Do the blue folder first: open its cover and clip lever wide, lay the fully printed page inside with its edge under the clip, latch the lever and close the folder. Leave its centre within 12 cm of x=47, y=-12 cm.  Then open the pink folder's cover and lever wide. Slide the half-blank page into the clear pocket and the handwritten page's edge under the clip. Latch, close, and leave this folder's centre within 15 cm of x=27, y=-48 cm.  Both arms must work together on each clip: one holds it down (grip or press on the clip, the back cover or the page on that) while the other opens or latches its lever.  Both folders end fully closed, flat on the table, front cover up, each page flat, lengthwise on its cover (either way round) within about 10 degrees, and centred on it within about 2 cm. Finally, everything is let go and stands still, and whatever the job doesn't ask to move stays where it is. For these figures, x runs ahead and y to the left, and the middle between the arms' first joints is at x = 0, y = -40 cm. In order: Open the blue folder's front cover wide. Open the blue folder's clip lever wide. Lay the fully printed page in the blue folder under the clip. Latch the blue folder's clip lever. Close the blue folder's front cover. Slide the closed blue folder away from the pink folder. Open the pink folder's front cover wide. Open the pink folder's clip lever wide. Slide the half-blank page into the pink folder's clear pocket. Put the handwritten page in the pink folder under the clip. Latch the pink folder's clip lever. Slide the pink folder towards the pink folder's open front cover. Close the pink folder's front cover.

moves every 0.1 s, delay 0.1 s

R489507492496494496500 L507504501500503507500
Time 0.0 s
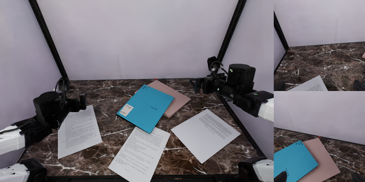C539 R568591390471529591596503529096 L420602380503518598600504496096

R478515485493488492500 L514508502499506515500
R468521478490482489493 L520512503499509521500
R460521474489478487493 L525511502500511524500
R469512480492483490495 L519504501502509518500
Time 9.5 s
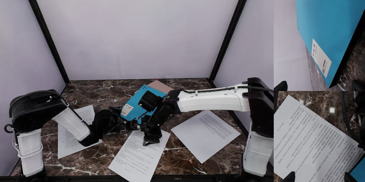C539 R499641342459591498493499600072 L470647385538536585488593465091

L504489508504499499500
L506490509504500499500
L507491510504500499500
L507491510504500499500
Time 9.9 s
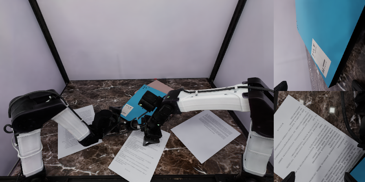C539 R499641342459591498493499600072 L470647385538537585488593465091

L507491509504500499500
L506491508504500499500
L505491507504500499500
L505491507504500499500
L505491507504500499500
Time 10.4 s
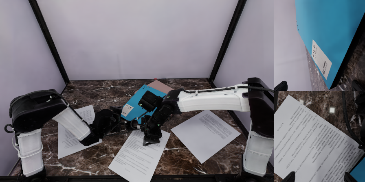C539 R499641342459591498493499600072 L471647386538537585488593465091

L505491507504500499500
L503491505503499498500
L502491504503499498500
L501491503503499498500
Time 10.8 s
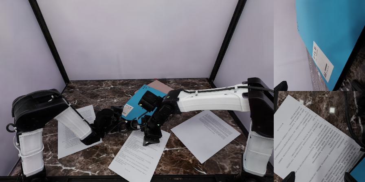C539 R499641342459591498493499600072 L472647387538536585487593466091

L501492502502499498500
L501492502502499498500
L502492502502499497500
L502492502502499498500
L501493502
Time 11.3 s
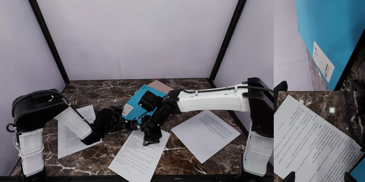C539 R499641342459591498493499600072 L472647387538536585487593467091

L500494502
L499495501
L500496500
L500497500
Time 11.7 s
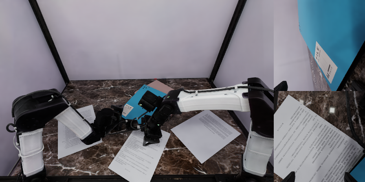C539 R499640342459591498493499600072 L472646387538535586488594468091

L500497500
L499498501
L500498500
hold
L501498499
hold
L500497500
L499496500
L500497500
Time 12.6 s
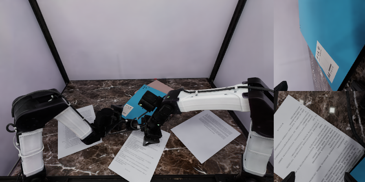C539 R499640342459591498493499600072 L472645388538534586488594468091

hold
L501502501
L502503504
L503504505
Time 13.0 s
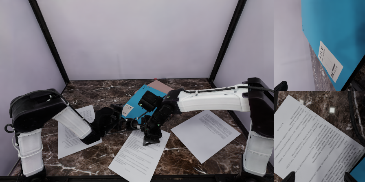C539 R499640342459591498493499600072 L473644388538533586489594469091

L504505505
L504510504
L504515504497501502500
L504518505497501503500
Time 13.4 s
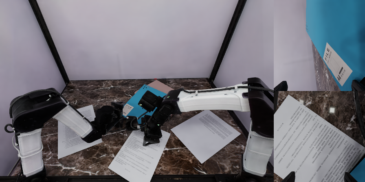C539 R499640342459591498493499600072 L474641390539530587492595471091

L504520505496501504500
L505520505496501504500
L505518505497501504500
L504520503496502504500
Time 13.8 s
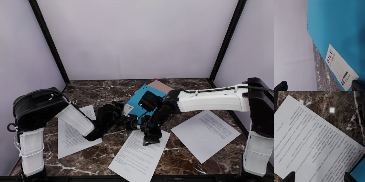C539 R499640342459591498493499600072 L475640392538529588493596471091

L501522500496502505500
L500521498496502505500
L501520497496502505500
L502520497496502505500
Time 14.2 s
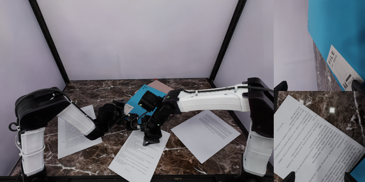C539 R499640342459591498493499600072 L476641393538529588493596471091

L502520497496502505500
L501519497496502504500
L500517497496502504500
L499517496496502504500
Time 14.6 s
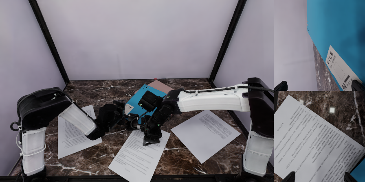C539 R499640342459591498493499600072 L476641394538529588492596472091

L499516496496502504500
L499516495496502504500
L499516496495502504500
L499516495495502504500
